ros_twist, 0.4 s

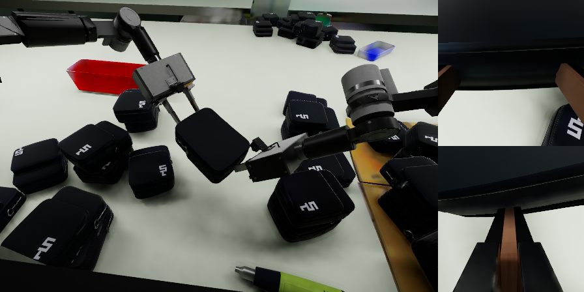R 454 -7 187, 20 69 -70, 77 -55 -32, 0. L 579 144 236, -45 -56 -70, -78 63 0, 61. Base. Head 6 47. Camera 132 8 612, 68 8 -73, 11 -99 0

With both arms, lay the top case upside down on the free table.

right_twist: {linear: {x: -0.010, y: 0.022, z: -0.012}, angular: {x: 0.00, y: 0.08, z: -0.10}}
right_gripper: {position: 0.000}
left_twist: {linear: {x: 0.006, y: 0.003, z: -0.023}, angular: {x: 0.08, y: -0.07, z: -0.14}}
left_gripper: {position: 0.061}
cmd_vel: {linear: {x: 0.000, y: 0.000}, angular: {z: 0.005}}
head: {pan: 0.00, tilt: 0.00}
